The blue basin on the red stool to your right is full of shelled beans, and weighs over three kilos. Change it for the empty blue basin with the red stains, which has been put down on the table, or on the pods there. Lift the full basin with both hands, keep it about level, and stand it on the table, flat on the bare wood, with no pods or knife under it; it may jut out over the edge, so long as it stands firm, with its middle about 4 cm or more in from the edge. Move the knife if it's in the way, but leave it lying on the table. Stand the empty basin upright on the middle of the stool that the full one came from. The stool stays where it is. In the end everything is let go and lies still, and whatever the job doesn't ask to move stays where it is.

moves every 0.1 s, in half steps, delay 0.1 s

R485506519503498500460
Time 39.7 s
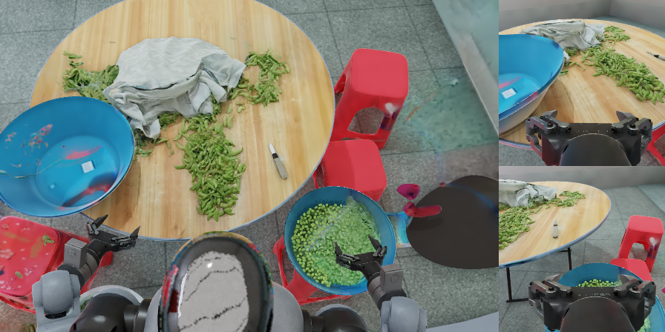C564 R580775329484559579598502519103e568727182 L413776341525559577595501468104e419740196

R470514540503496500460
R459516554506492499460e546528535
R458518559506492499473e550528540
R459520554503492500485
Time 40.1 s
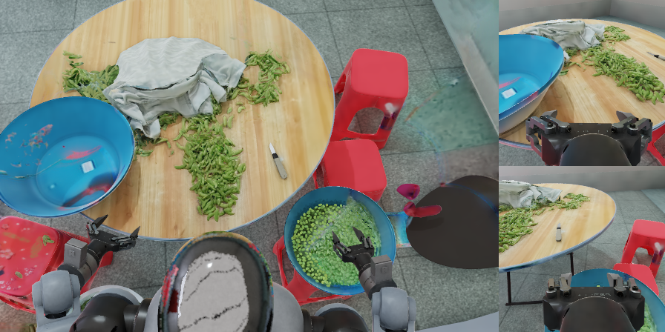C564 R574778337482557580598500522058e573731187 L413776341525559577595501468104e419740196

R459518554503494500493
R459518557504494498500
R459518554503494500500e541530551
R459516554501494498500e548528559
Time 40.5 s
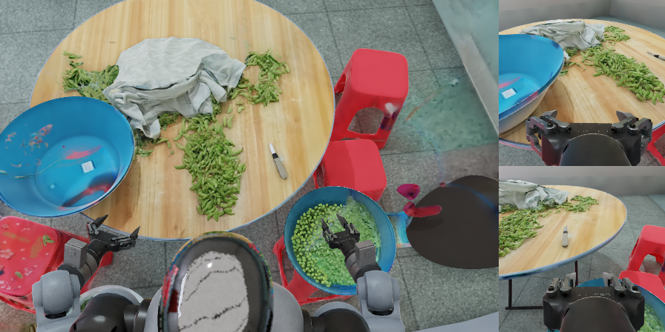C564 R566781348479555581597499526048e579739196 L413776341525559577595501468104e419740196

R458518556497492498500
R458516556497492498500
R462510559492494497500
R460510560488496496500
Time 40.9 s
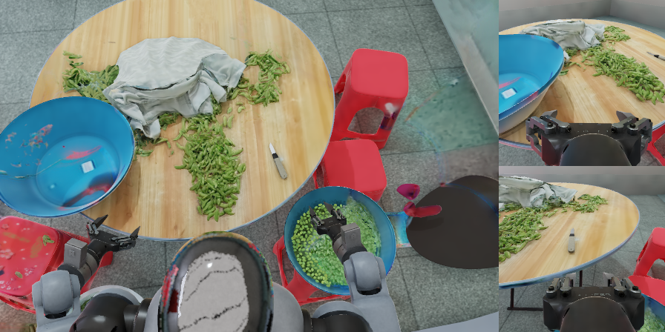C564 R557785358476557578595498530048e589744210 L413776341525559577595501468104e419740196

R461502561488496496500e634462627
R462506557482496494500e668412663
R466506557480496490500
R468498561483496489500
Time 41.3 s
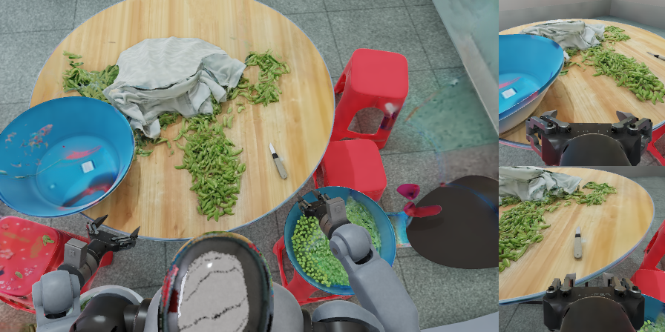C564 R549786370476566571595501532048e610738237 L413776341525559577595501468104e419740196

R466498562483496492500e551428667
R471496561486498492500e529434653
R479494557489500492500
R485494544492498494500
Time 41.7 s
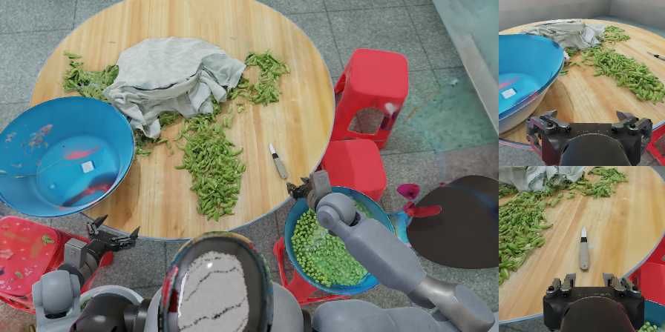C564 R541787380478576561594501533048e621725268 L413776341525559577595501468104e419740196

R485498536494498495500e496470568
R490502530495500496500
R489500527497500498500
R493502520e495480539
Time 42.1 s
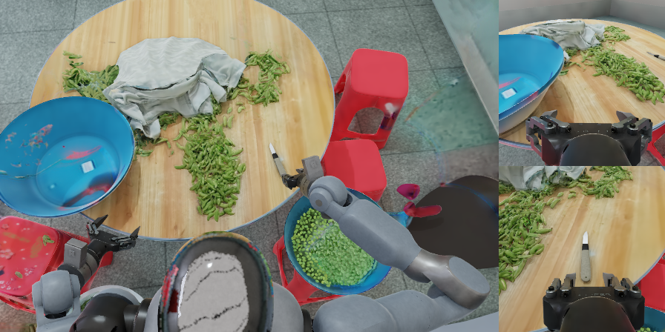C564 R538786387479579557594500534048e620720281 L413776341525559577595501468104e419740196

R494500518497500498500e496478535
R495500516
R495500514497500498500
R494504511e497478528
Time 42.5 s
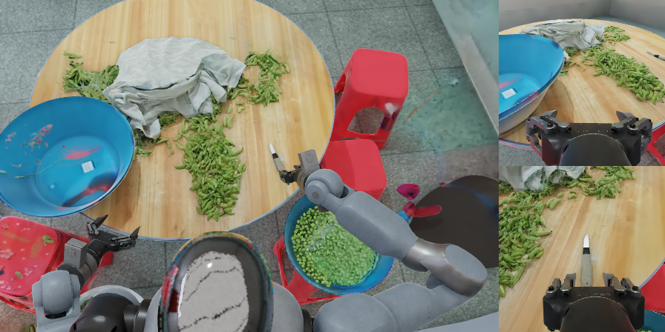C564 R536787389480581555594500534048e619717288 L413776341525559577595501468104e419740196

R495500514e498472529
R499500512
R500500507
Re500492507
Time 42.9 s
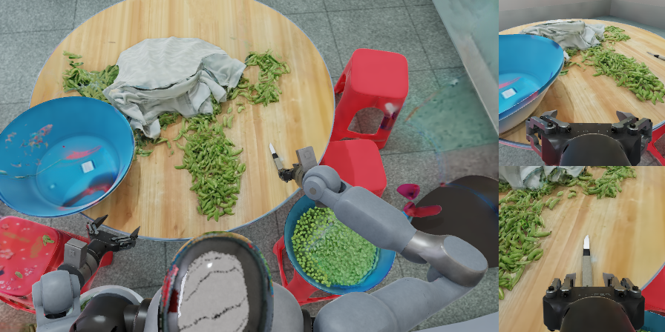C564 R535787391480581555594500534048e618714291 L413776341525559577595501468104e419740196

hold
hold
hold
hold
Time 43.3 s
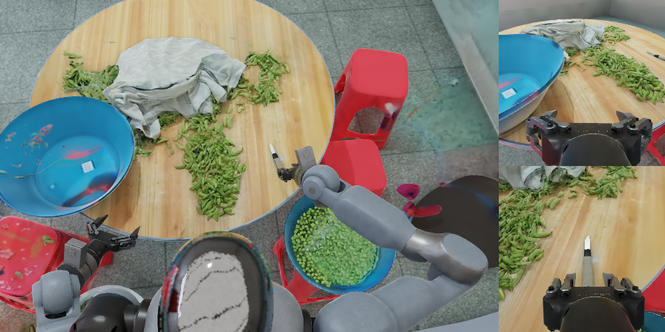C564 R535787391480581555594500534048e618713292 L413776341525559577595501468104e419740196

R500518510498492499500
R497536520498486499500
R498552529498490499500
R493558532e481494538
R491548528e481486541
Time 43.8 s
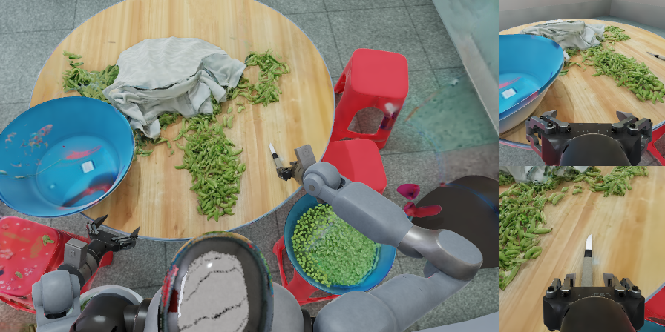C564 R534794395476581553591500541048e616714294 L413776341525559577595501468104e419740196

R495534524
R498520516
R496516509
R498510506e495476519
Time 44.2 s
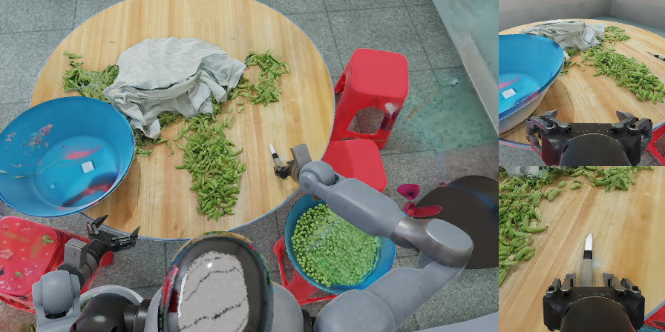C564 R533800400477582553591500541048e613712300 L413776341525559577595501468104e419740196

R496508502e497470520
R502500504501498498460
R499500502500500500460
R498500499500500500463
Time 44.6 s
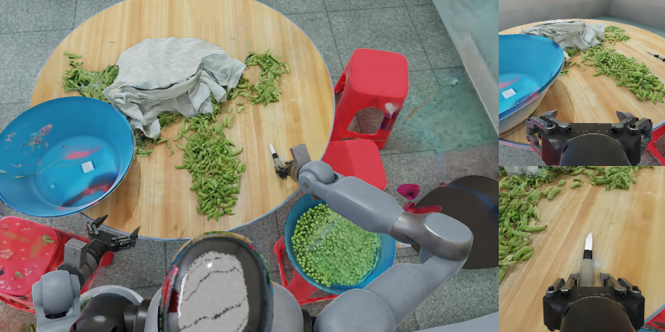C564 R532801400476582553591500541030e613710303 L413776341525559577595501468104e419740196

R500500500500500500478
R500500500500500500478
R500500500500500500478
R500490500
R500480500
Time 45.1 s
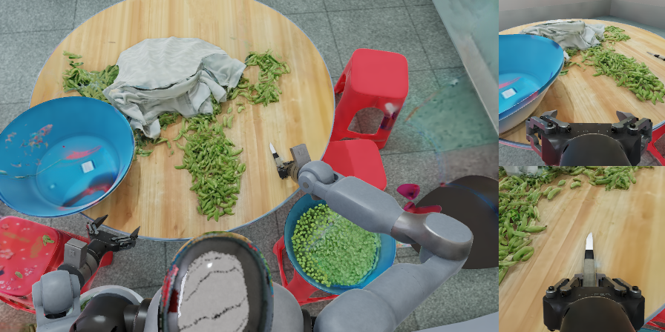C564 R532801400476582553591500541022e613709303 L413776341525559577595501468104e419740196

R498460499
R497446500e509460504
R496448502e508454509
R499458502
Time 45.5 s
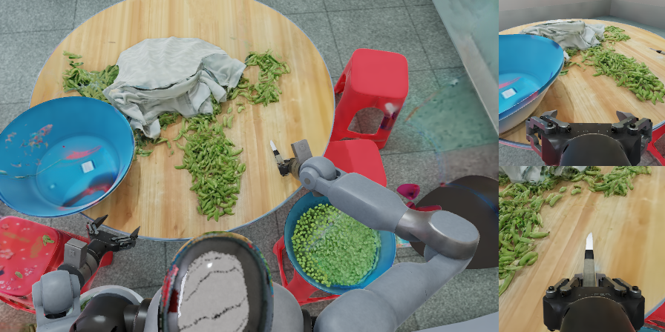C564 R532793400476582553591500541022e614705303 L413776341525559577595501468104e419740196

R500478500
R498492499
hold
hold
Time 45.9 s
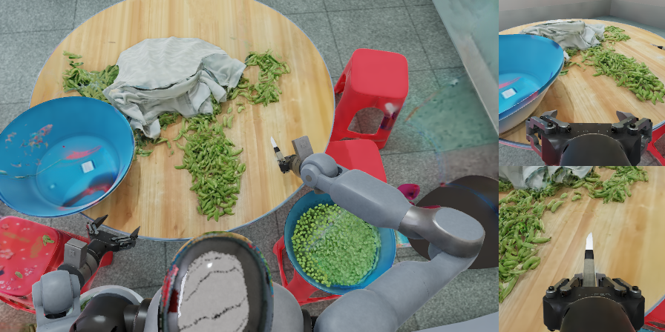C564 R532790400477582553591500541022e615702303 L413776341525559577595501468104e419740196

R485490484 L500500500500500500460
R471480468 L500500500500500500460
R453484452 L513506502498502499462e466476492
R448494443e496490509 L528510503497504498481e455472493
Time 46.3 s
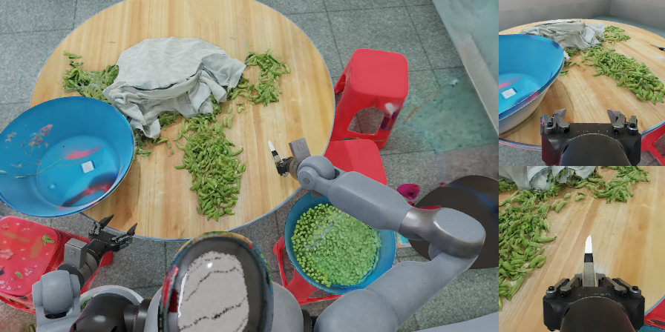C564 R528788396477582553592499540005e615702303 L414776342525559577595500468064e418739196

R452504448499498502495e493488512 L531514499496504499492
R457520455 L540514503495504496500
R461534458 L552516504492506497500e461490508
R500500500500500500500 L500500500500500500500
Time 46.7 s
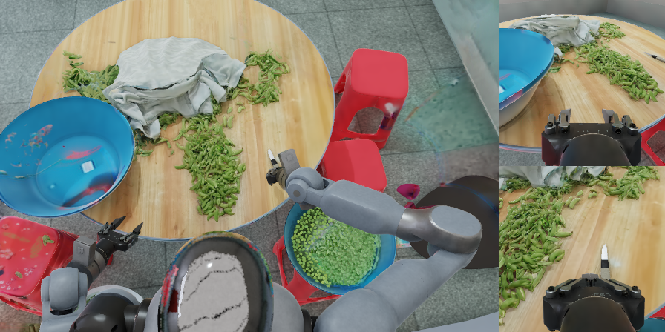C564 R520791387477581553592500540000e614701305 L421779342529561574594497466057e413737196

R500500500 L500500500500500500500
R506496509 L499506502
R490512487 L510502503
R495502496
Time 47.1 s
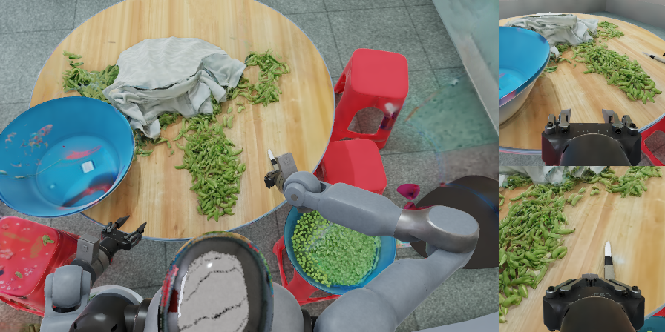C564 R521791387477581554592499540000e614702305 L421779342529561574594497466057e410736196

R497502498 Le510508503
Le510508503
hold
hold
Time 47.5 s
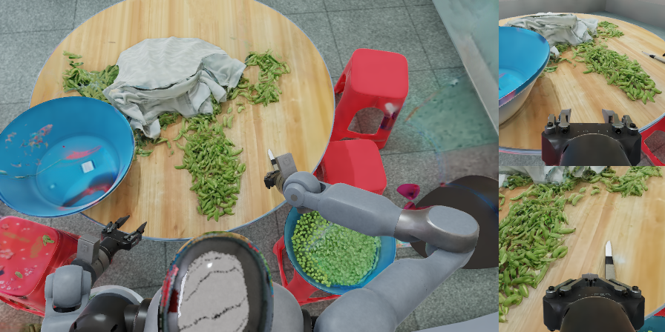C564 R520791387477581553592500540000e614702305 L421779342529561574594497466057e411736196

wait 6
R522502501500502500540
R543502500500504500540
R560522510498506499540
R555540520497506500520
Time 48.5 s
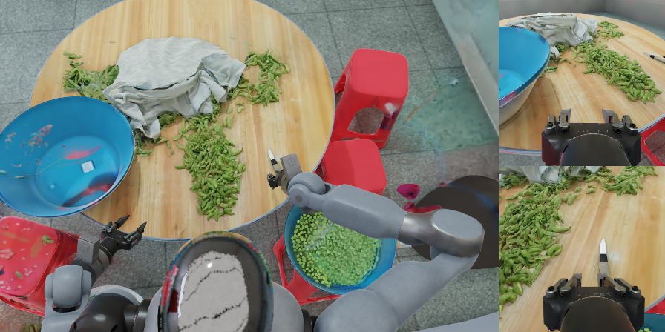C564 R525791387477581554592500539033e615702303 L421779342529561574594497466057e411737196

R541534519498506499508
R523530520
R500532523
R498532519e485502524
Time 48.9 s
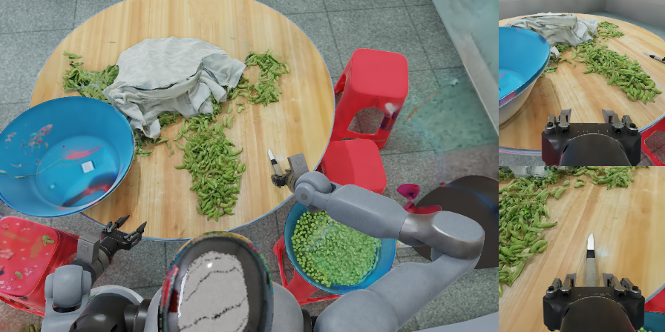C564 R530798391479582554593500537047e616702302 L421779342529561574594497466057e411737196

R502524514e488496519
R503510512
R503504510
R505504504500500500460
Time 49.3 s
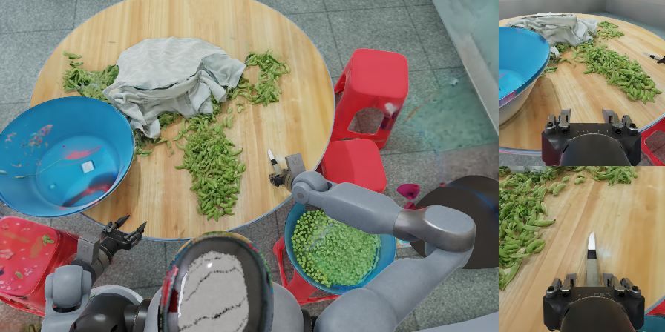C564 R529801393479582554593500537047e613703305 L421779342529561574594497466057e411737196

R506502502500500500460
R509502502498502499463
R509502502498502499478
R509504502498502499478
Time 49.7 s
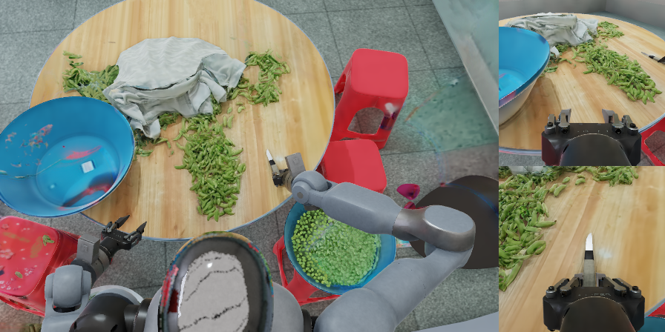C564 R529801393478582554593501537022e613703305 L421779342529561574594497466057e411737196

R506502502500500500478
R504492501
R506482499
R500462500
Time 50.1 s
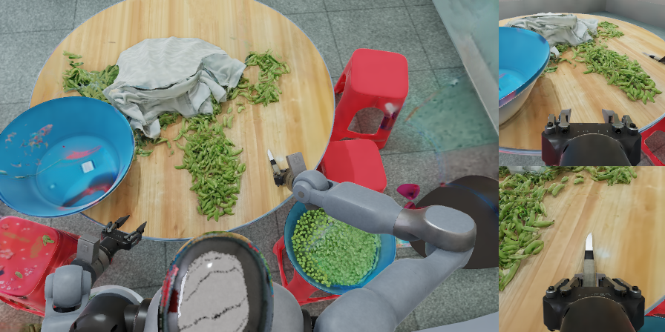C564 R530801393479582553593500537022e613703305 L421779342529561574594497466057e411737196

R492444501
R491448506
R492462504e502474504
R494480501e500480507
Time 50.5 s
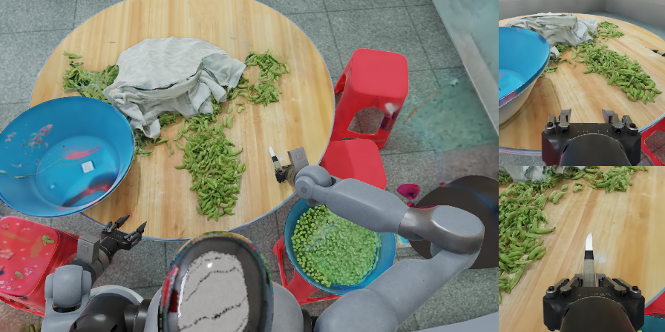C564 R530794393479582553593500536022e615699304 L421779342529561574594497466057e411737196

R493488502
R493496500
R493494500
R494494501
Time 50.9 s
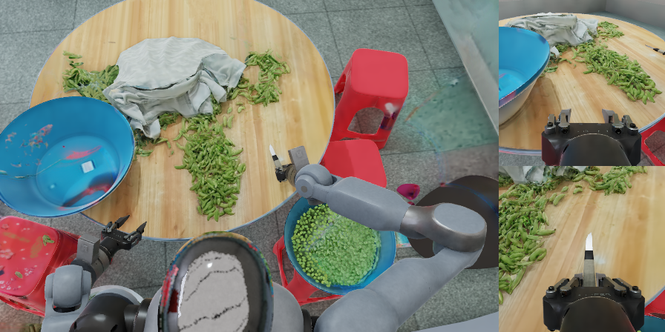C564 R530793393479582553593500536022e615697305 L421779342529561574594497466057e411737196

R494494501
R496496502
R497496500
hold
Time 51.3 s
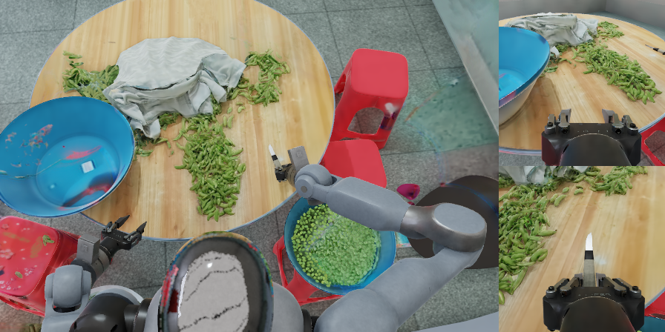C564 R530792393479582553593500537022e615697305 L421779342529561574594497466057e411737196

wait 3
R490486493500496500490
R481470485500492500490
R470478477500480500490 L517506498498502499500e475480496
R463492472501472498490 L536512495498504496500e471476495
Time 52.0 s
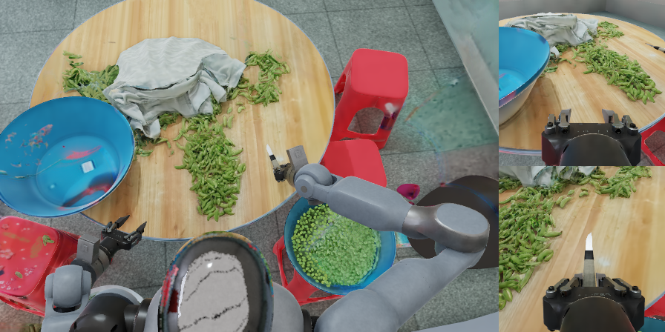C564 R527789392476581553591501541022e615696304 L422779342529561574594497466057e411736196

R471528473500474497490e494488511 L560520490496506495500
R474552475498476499490e489496517 L568522489496506492500
R490542487498486499490 L549512492496506495500e479486501
R501536496498494499490 L546510495498506496500e471486505
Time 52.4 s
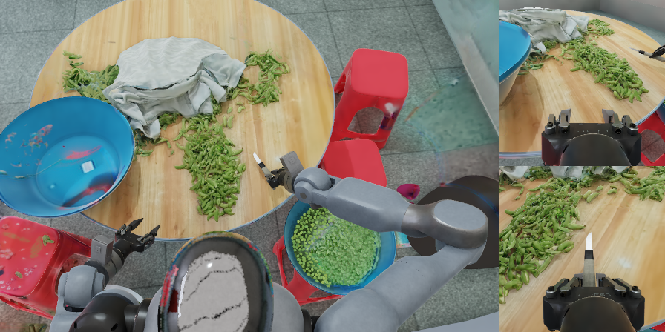C564 R521793387467581548582500557022e615694306 L432783341533561571593493463057e408734196

R500540497 L563516493496506495500
R499536494 L550514493496504495500
R502524497 L550510498498504496500e479498511
R500518500501498498490e492494511 L561514496496506495500e472500517
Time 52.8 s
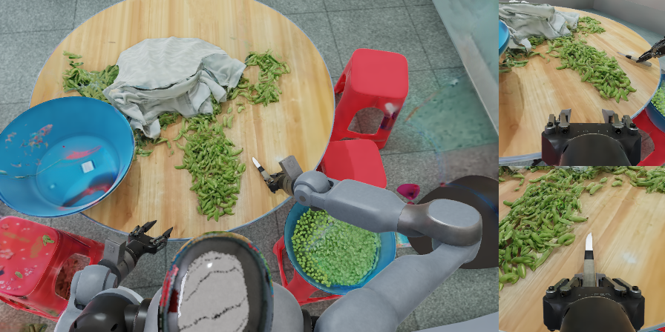C564 R520799386466582547581500558022e614696307 L442785340537562569591490461057e405734197

R501516498e493490512 L552508494498506493500
R501508498498498499519 L550508498496504495500
R503502502500500500519 L561512499495506496500e481516525
R502502501500500500517 L551506499498506496500e469506524
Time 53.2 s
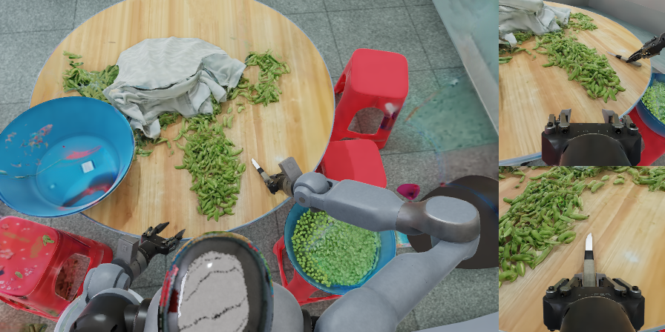C564 R520800386466582547581500559029e613695308 L452788339541563566590486458057e402735200

R511482488498500499512 L550506498498506496500
R519460475498500499508 L562510497494504495500
R515464481500500500505 L548506499495504496500
R521478479502502501511 L550504500497504498500e465512539
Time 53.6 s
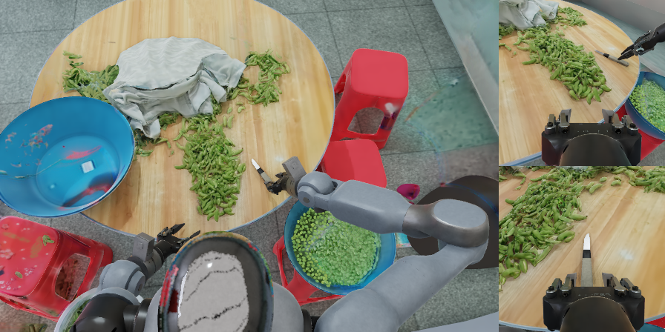C564 R523796384466582546581500559046e616692305 L463789339545563563588482455057e399739206

R541482473500506503510 L561508499494504498500e426506572
R535488481499506502507e520478470 L551506496494506498500
R537494481499506502500e520480467 L540504497496504499500
R551496476500506503500 L544508498493502500500e451510571
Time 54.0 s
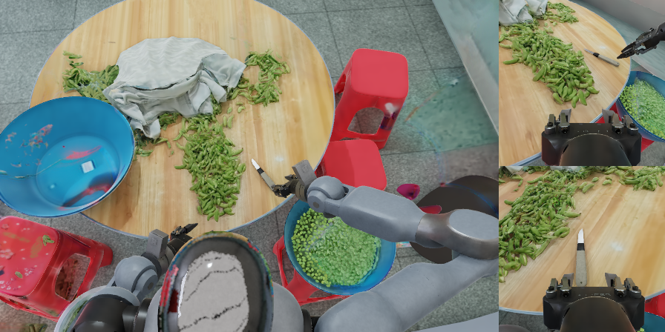C564 R529793380467581548583501556056e620689297 L473790339547565560587479454057e390741216

R569500469499510504500 L554508496493504500500e448512588
R566502470498510506500 L551506499493504502500
R566504470498510506500 L552506497492502501500
R569506472499512504500 L553504500492504501500e479522604
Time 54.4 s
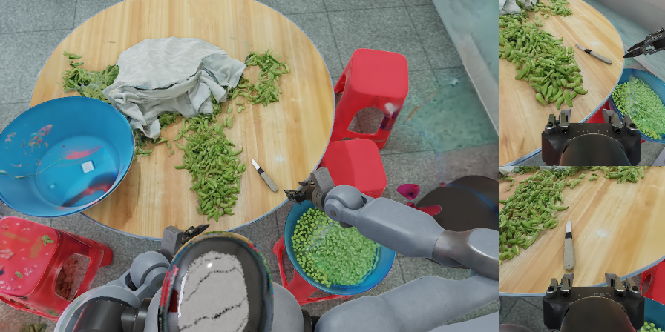C564 R542793375467581549586504550056e626687286 L483791339548568556586477455057e383745232

R566510472499512504500 L551506499489502504500e481522621
R565516471499510504500 L549504502488500509500
R566520470496510505500 L551500499488502506500
R569524469496512505500 L551500499487500508500e532532610
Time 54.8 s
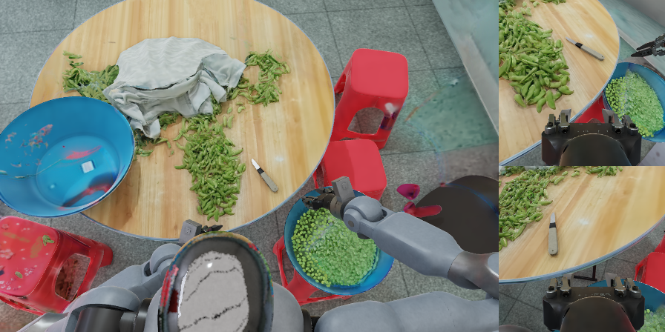C564 R555794370468580552590507544056e630686273 L493792338546574550587475457057e383751253

R571526473499512504500 L544504501487498510500e545534609
R570530470498512503500 L547500501487498510500
R569532472498512503500 L543504500486496512500
R568534474499510504500 L543508500487496510500e573530573
